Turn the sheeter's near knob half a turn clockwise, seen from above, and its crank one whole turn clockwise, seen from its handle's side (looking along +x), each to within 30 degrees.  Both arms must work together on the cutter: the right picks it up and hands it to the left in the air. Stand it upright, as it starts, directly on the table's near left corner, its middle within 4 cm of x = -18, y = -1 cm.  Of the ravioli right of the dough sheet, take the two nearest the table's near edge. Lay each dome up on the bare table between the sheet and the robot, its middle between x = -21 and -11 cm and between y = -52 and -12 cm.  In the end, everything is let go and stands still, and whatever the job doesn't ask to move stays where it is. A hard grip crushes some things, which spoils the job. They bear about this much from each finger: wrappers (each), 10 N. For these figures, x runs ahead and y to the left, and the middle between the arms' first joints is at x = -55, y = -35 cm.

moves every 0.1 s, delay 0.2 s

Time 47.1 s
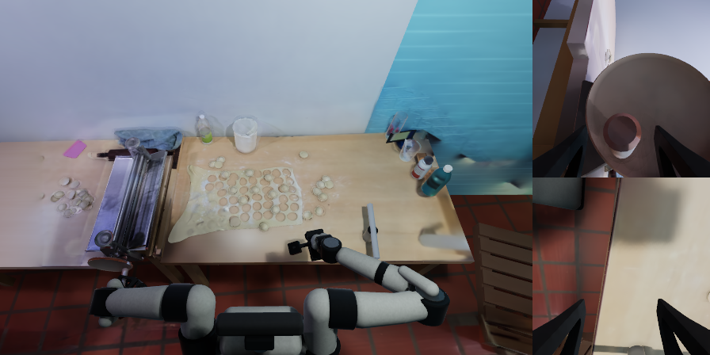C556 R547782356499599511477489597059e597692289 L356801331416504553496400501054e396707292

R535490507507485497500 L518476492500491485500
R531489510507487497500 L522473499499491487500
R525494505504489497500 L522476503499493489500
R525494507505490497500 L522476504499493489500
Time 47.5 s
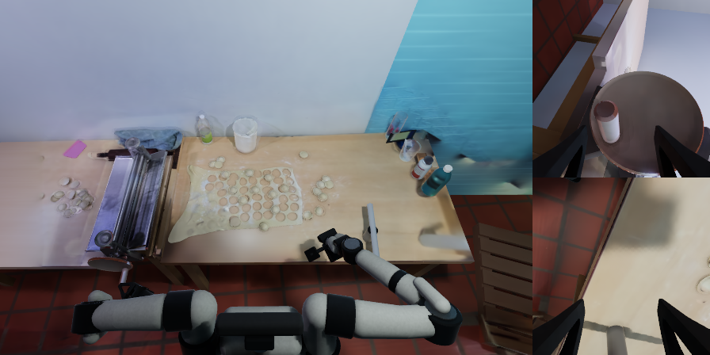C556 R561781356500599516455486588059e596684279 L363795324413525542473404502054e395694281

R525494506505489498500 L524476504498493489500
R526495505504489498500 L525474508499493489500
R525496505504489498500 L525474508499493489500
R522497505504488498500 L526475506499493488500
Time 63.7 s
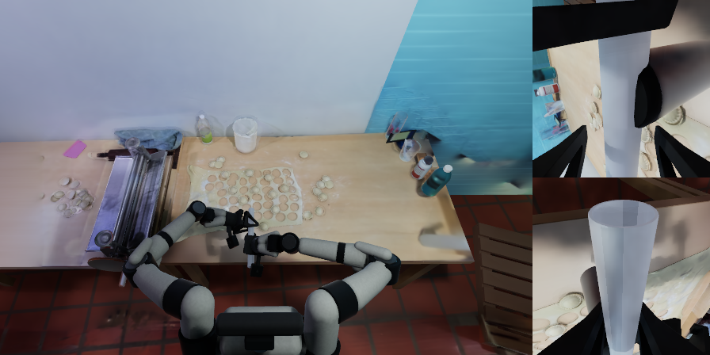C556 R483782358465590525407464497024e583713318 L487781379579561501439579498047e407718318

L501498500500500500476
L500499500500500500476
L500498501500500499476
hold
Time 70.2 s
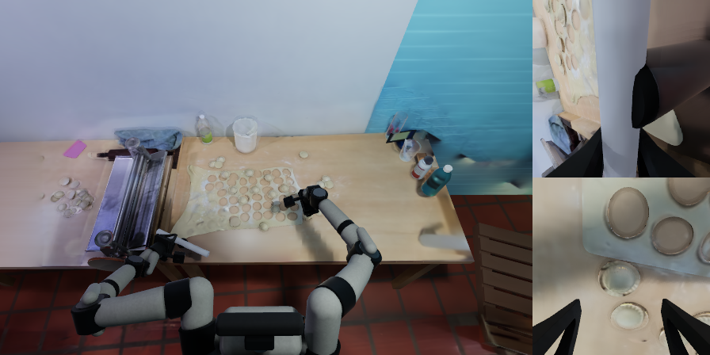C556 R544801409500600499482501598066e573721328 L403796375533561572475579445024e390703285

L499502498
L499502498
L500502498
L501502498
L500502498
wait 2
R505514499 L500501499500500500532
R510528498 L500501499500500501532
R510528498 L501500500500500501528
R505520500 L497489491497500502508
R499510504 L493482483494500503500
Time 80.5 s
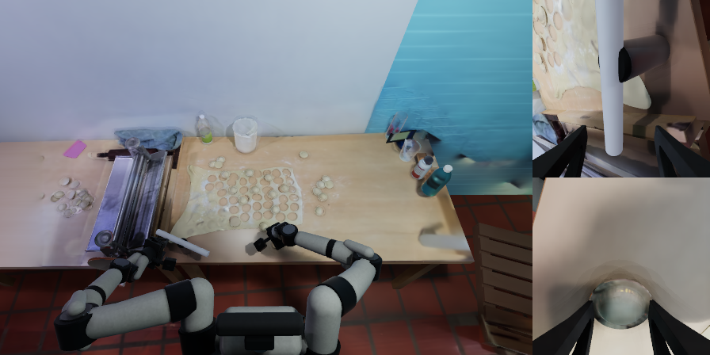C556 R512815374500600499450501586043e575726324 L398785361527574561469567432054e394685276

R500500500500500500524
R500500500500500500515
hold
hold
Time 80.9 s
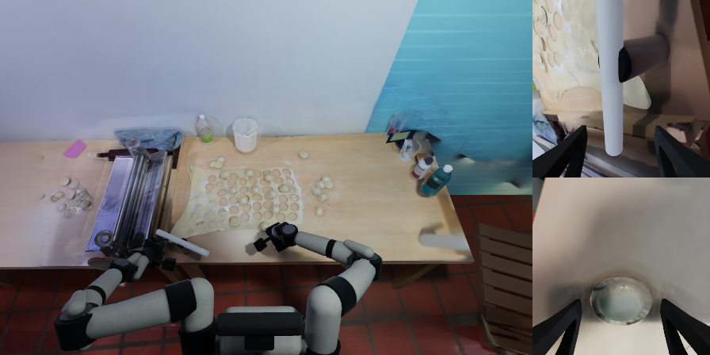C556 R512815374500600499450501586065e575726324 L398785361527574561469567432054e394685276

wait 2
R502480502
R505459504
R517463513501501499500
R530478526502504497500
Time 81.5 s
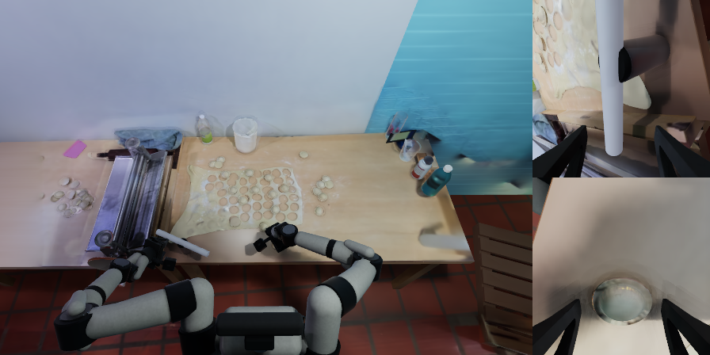C556 R511812373499600498449501586066e576725323 L398785361527574561469567432054e394685276

R534492523500505497500
R532496520499504498500
R530495522500504498500
R531495522500504498500
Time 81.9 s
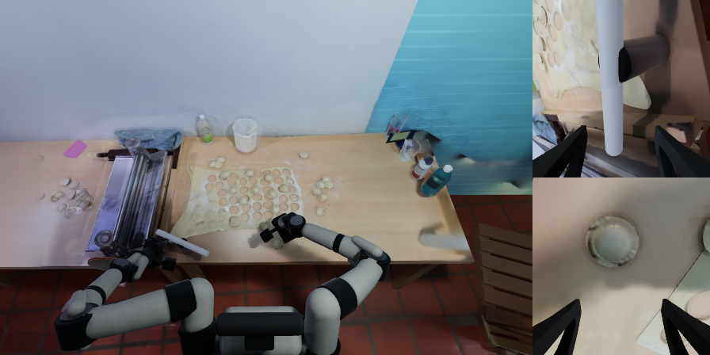C556 R519804381501600501451500587066e579719323 L398785361527574561469567432054e394685276

R531496521499504498500
R532496523500504498500
R530496521500504498500
R528496520500503498500
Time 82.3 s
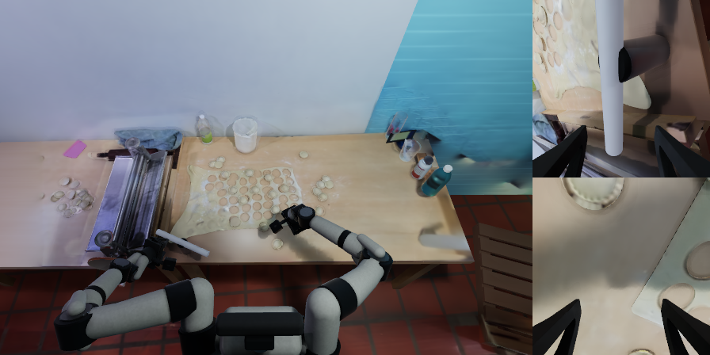C556 R531803391503600502455500589066e579718322 L398785361527574561469567432054e394685276

R530496522500503498500
R529497522500503498500
R525498521499503499500
R524498521499503499500
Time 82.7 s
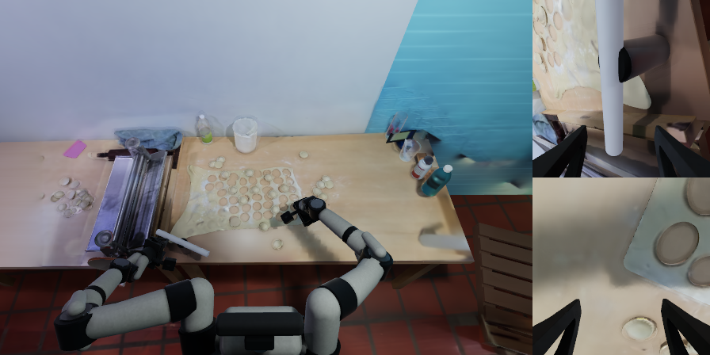C556 R543802400506600503459500591066e579718323 L398785361527574561469567432054e394685276

R524497519500503498500
R514498511
R510498508
R511498509499501500500
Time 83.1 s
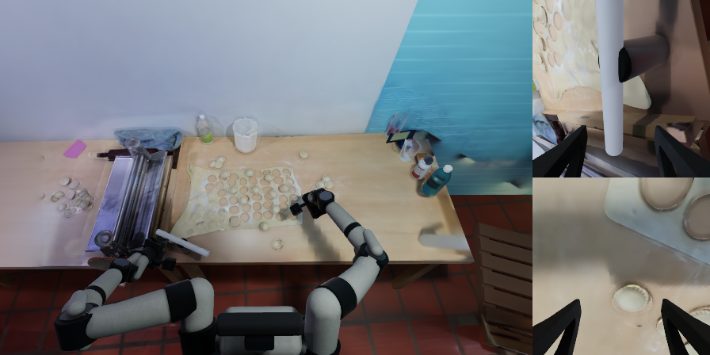C556 R553802408508600504462500593066e577719325 L398785361527574561469567432054e394685276

R514497511
R511498508499502499500
R506499505
R504498504499501500500
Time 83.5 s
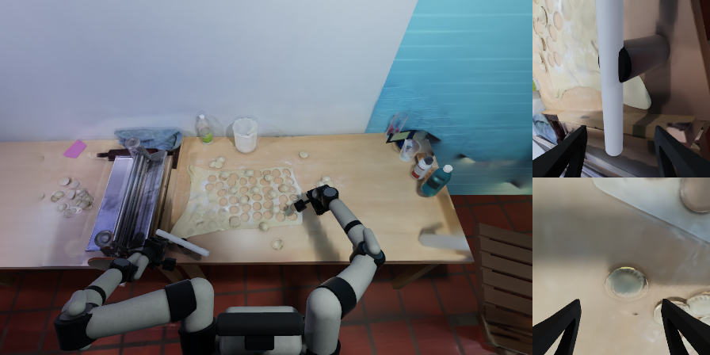C556 R558802412509600504463500593066e575719327 L398785361527574561469567432054e394685276

R505498504
R506498504
R505498503500501500500
R504498503
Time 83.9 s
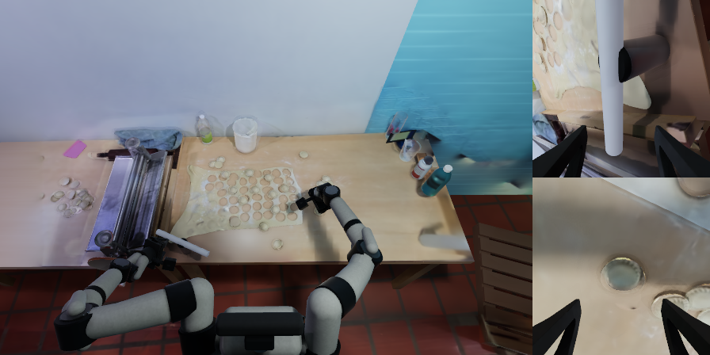C556 R560802414509600504464500593066e573720328 L398785361527574561469567432054e394685276

R504498503
R503498502
R501498501
hold
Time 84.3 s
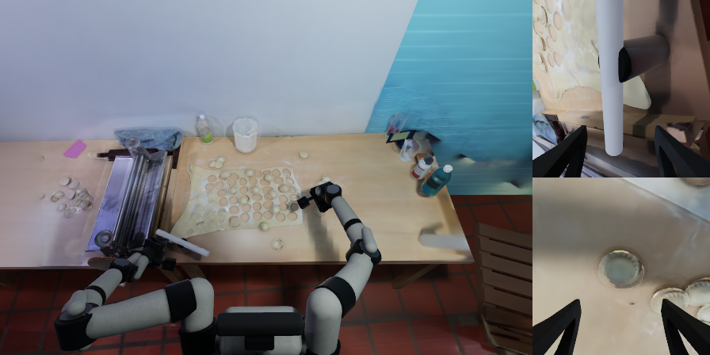C556 R561802415509599504464500593066e573720329 L398785361527574561469567432054e394685276

R500498501
R500498501
R500498501
hold
hold
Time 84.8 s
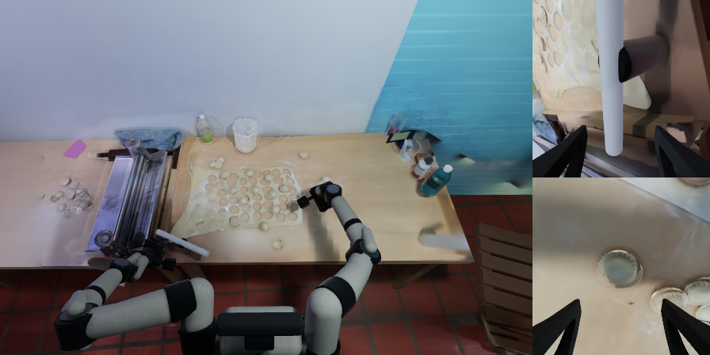C556 R561801416509599504464499593066e573720329 L398785361527574561469567432054e394685276

hold
hold
R503512499
R505522499
R505527498
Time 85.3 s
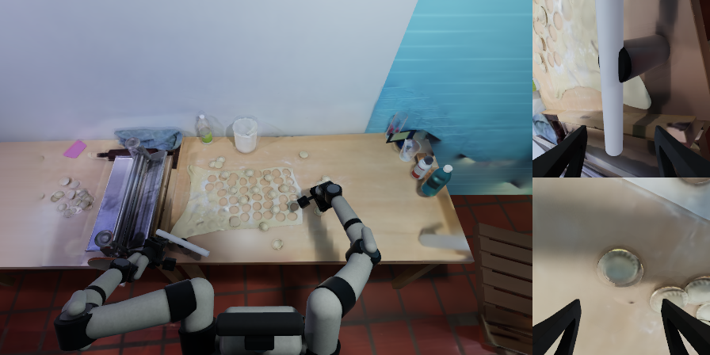C556 R562802416510599504464500593066e572721329 L398785361527574561469567432054e394685276

R500519499
R497512503
R498510504
R498510503
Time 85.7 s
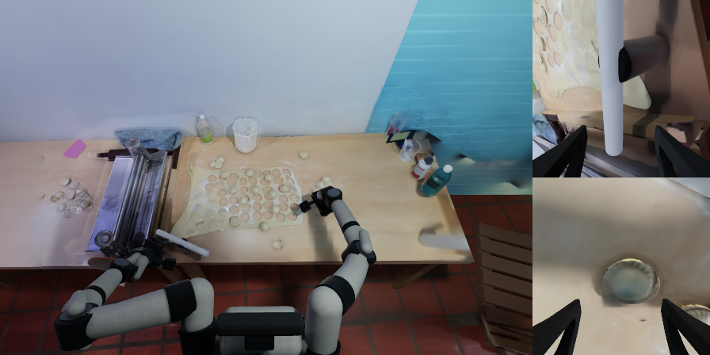C556 R564810414510599502465502594066e570724330 L398785361527574561469567432054e394685276

R498509500
R498506501
R498505503
R499506503
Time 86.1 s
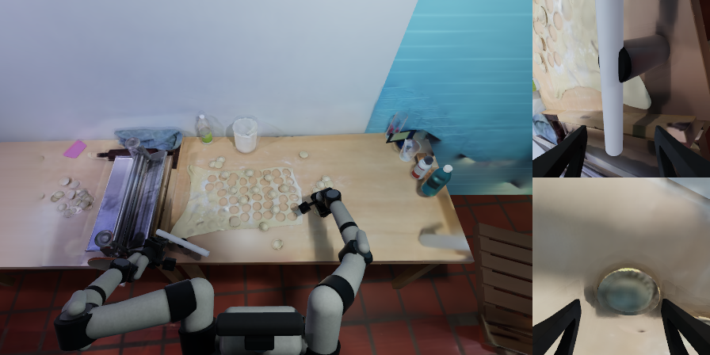C556 R563813415510599502465501594066e568726331 L398785361527574561469567432054e394685276

R498507502
R498507502
R498506502
R498505501
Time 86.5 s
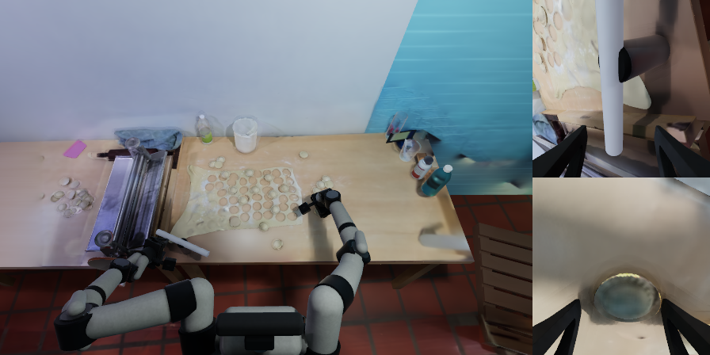C556 R564815415510599502465501594066e567727331 L398785361527574561469567432054e394685276

R498504500
R498504500
R498504500
R498504500
R498504500
R498504500
R498504499
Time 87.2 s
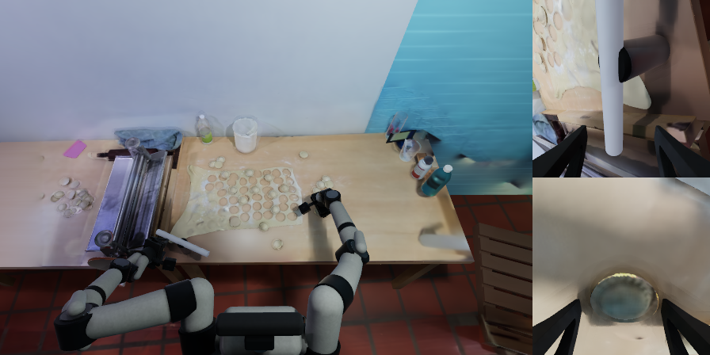C556 R564815416510599503465500594066e566727331 L398785361527574561469567432054e394685276

R498504499
R498503499
R498503499
R498503499
R498503499
R498503500
R498503499
R498503499500500500495
R498502499500500500495
R499502499500501500495
R499502499500500500495
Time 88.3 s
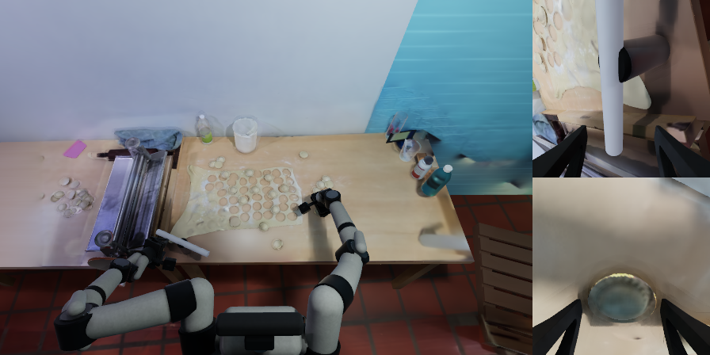C556 R564815416510599504465500594063e566728331 L398785361527574561469567432054e394685276

R500502498499500500495
R499502498500500500495
R500501498499500500495
R500500498499500500495
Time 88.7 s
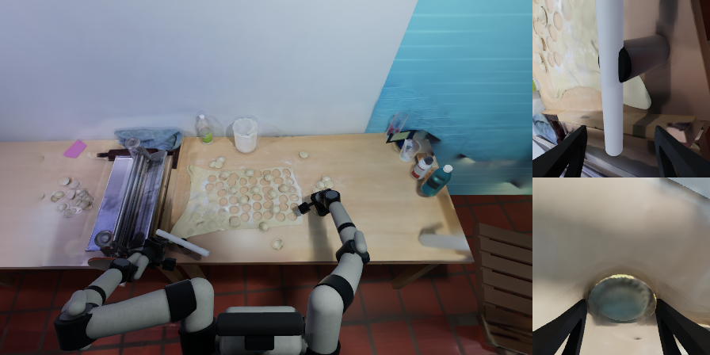C556 R563815416510599504465500594056e567728331 L398785361527574561469567432054e394685276

R500500499500500500495
R500500499500500500495
R501501498499500500495
R500501498499500500495
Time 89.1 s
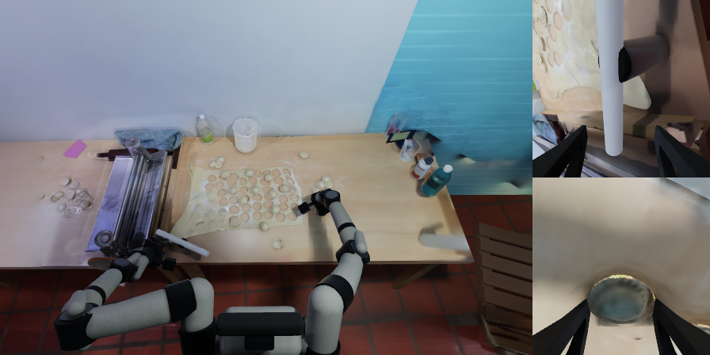C556 R563815416510599504465500594049e567728331 L398785361527574561469567432054e394685276

R500481499500500500495
R500461499500500500495
R504467500500500499495
R511476507501502498508
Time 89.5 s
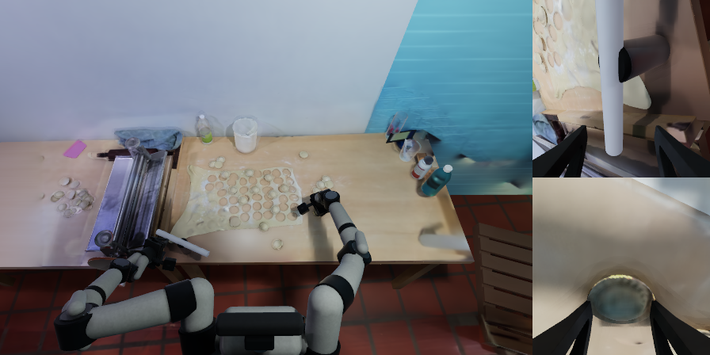C556 R560813413508600502463501593046e569726330 L398785361527574561469567432054e394685276

R508491502
R505498499
R503497500
R503497500
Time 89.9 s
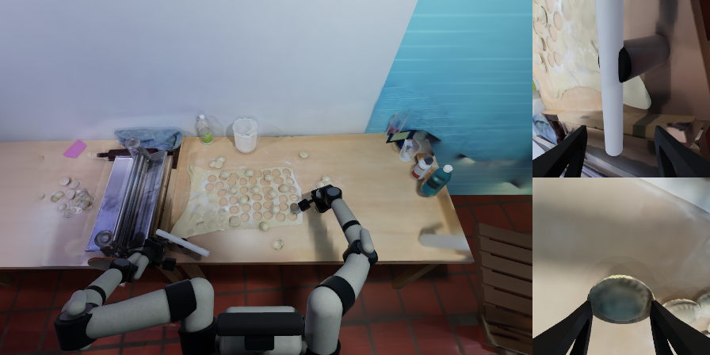C556 R562807415509600504465500594046e571723329 L398785361527574561469567432054e394685276

R502496501
R501496501
R501498501
hold
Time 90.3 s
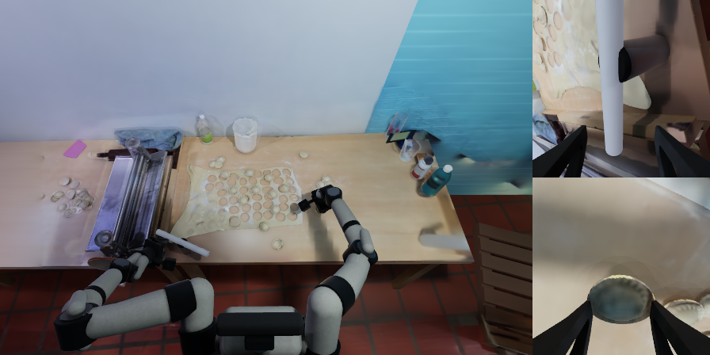C556 R563807415509600503465501594046e572723329 L398785361527574561469567432054e394685276

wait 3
R490499489500498500500
R481499477500495500500
R480500474500494500500
R484499475501496500500
R484497476502496500500
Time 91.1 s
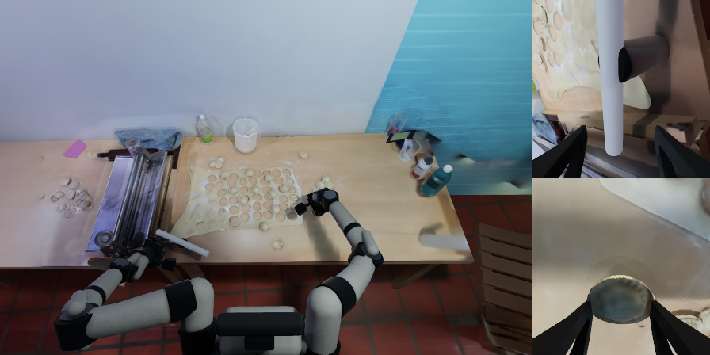C556 R555807407509600502459502591046e576721326 L398785361527574561469567432054e394685276

R483498477501496500500
R481498477501496500500
R480497476501495500500
R481498477501495500500
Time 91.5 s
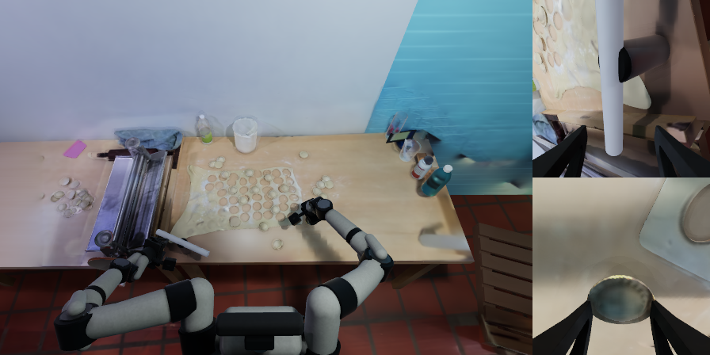C556 R550806399509600503456502590046e581719322 L398785361527574561469567432054e394685276

R481498477501496500500
R480498475501495500500
R481498477501495501500
R481500477502495501500
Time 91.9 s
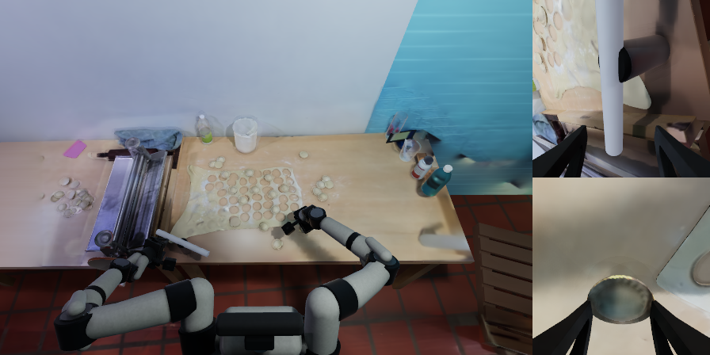C556 R540805387509600503449502586046e584716319 L398785361527574561469567432054e394685276

R482500477502495500500
R481501476501495500500
R489500488
R495506495
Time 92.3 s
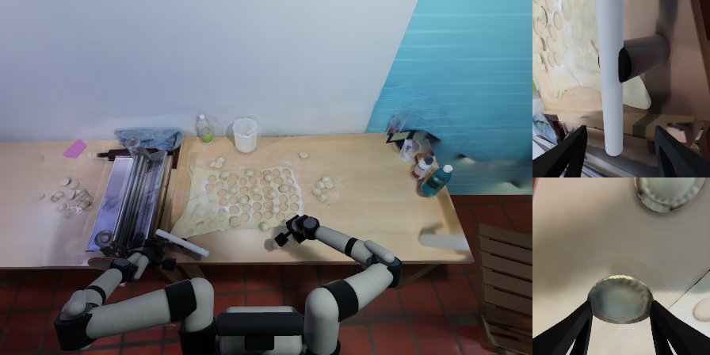C556 R533806378508600504444502583046e585715317 L398785361527574561469567432054e394685276

R497512497502499500500
R495516493
R494512494
R496511496
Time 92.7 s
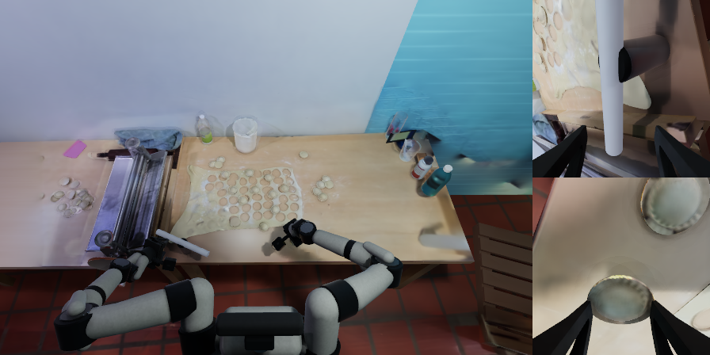C556 R531807376509599506443500582046e585715317 L398785361527574561469567432054e394685276

R498511499
R498512499
R497511498
R497509498
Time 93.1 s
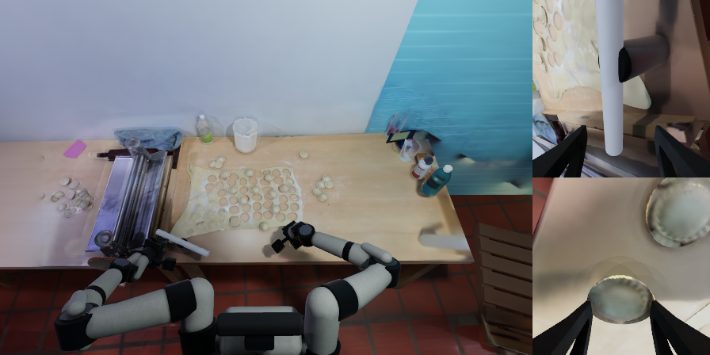C556 R531810375509599506443500582046e584717317 L398785361527574561469567432054e394685276

R497509498
R498510498
R497508498
R497506497
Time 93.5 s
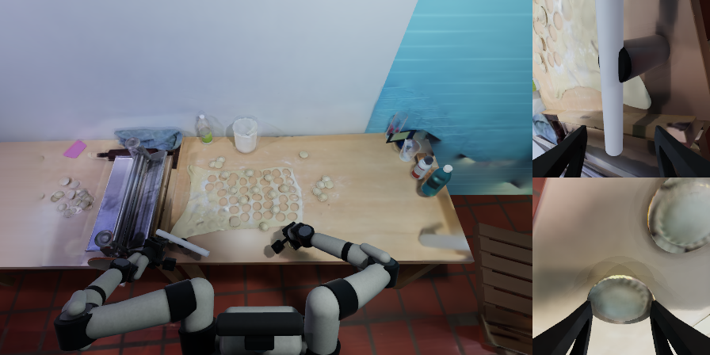C556 R531813375509599506443500582046e584718317 L398785361527574561469567432054e394685276

R497504498
R497504498
R498504498
R498503498
R498502498
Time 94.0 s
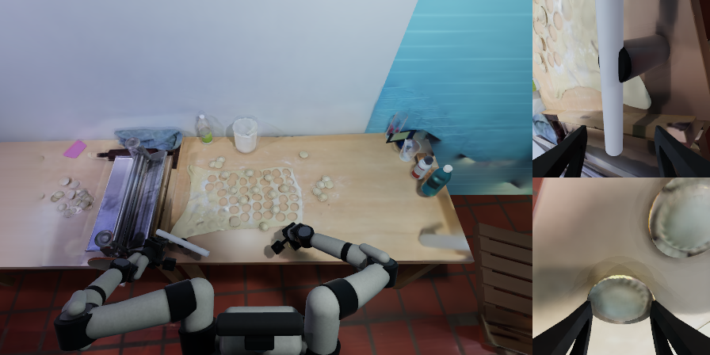C556 R531814375508599506443500582046e583719318 L398785361527574561469567432054e394685276

hold
R499501500500499500521
R500501499500500500521
R500500500500500500513
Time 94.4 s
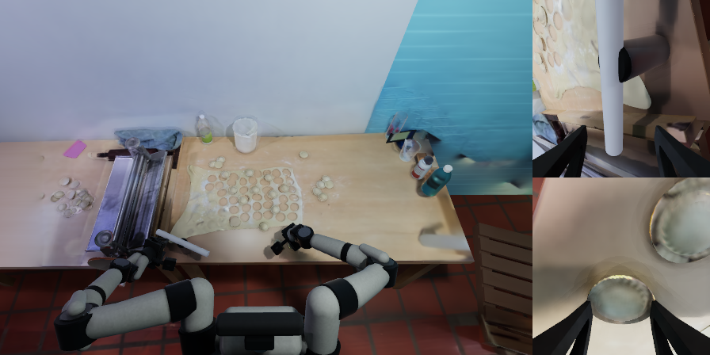C556 R530814375508600506442500582050e583719318 L398785361527574561469567432054e394685276

R500500500
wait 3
R500482500
R500464500
R501452501
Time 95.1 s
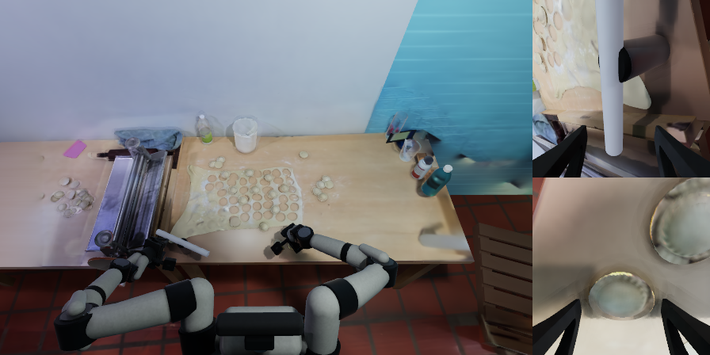C556 R530814374508600506442500581065e584719317 L398785361527574561469567432054e394685276

R507451504
R506470503
R505486504
R503496502
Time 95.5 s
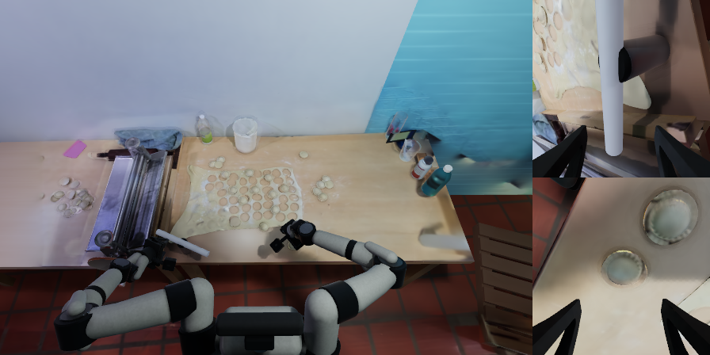C556 R529800373507600505441500581065e586711315 L398785361527574561469567432054e394685276

R503498500
R503498499
R503498500
R502499500
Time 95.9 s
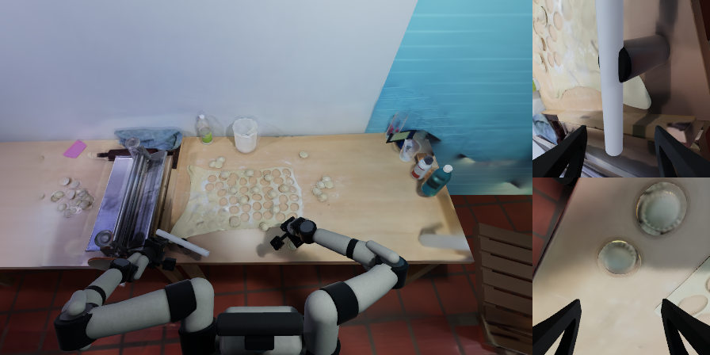C556 R529798374507600506441499581065e586709315 L398785361527574561469567432054e394685276

hold
hold
hold
hold
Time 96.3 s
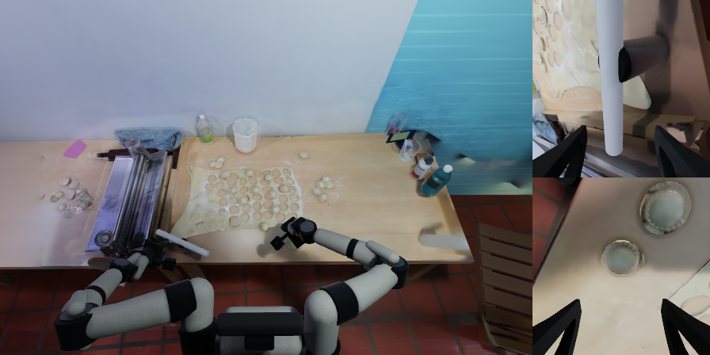C556 R529798374508600506441500581065e586709315 L398785361527574561469567432054e394685276

hold
hold
hold
hold
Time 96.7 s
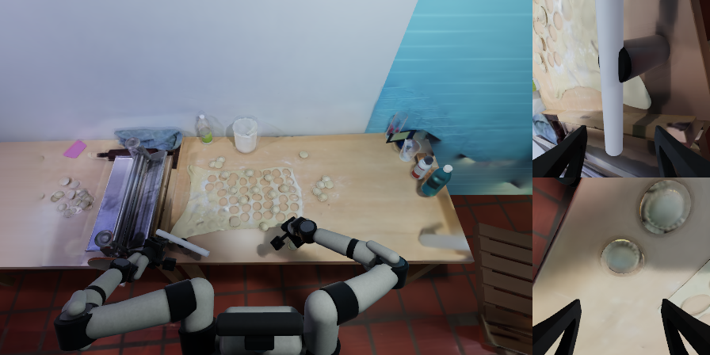C556 R529797374508600506441500581065e586709315 L398785361527574561469567432054e394685276

hold
hold
hold
hold
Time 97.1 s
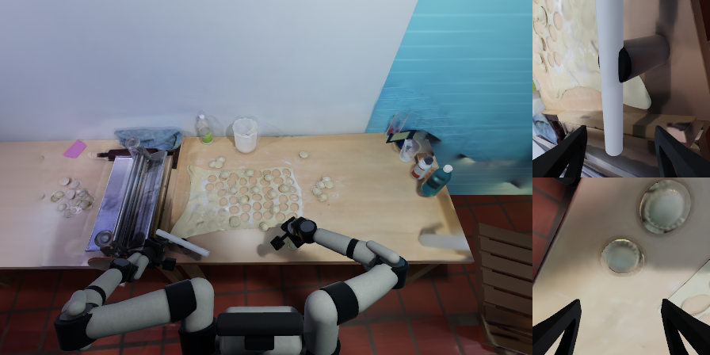C556 R530797374508600506442500581065e586709315 L398785361527574561469567432054e394685276

hold
hold
hold
hold
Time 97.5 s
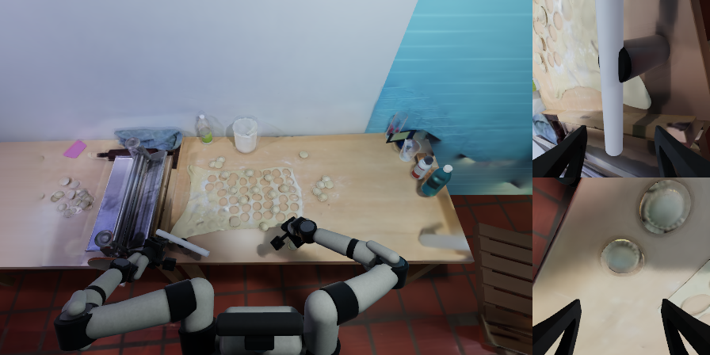C556 R530797374508600506442500581065e586709315 L398785361527574561469567432054e394685276

done
